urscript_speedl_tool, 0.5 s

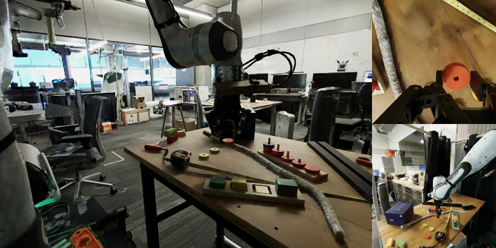R 126 175 577, 6 100 1, -99 6 -9, 36. Camera 259, 0 21 98, 100 2 0

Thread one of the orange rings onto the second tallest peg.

speedl(in_tool([-0.008, -0.146, 0.000, 0.05, -0.02, -0.17]), a=5)
rq_move(255)
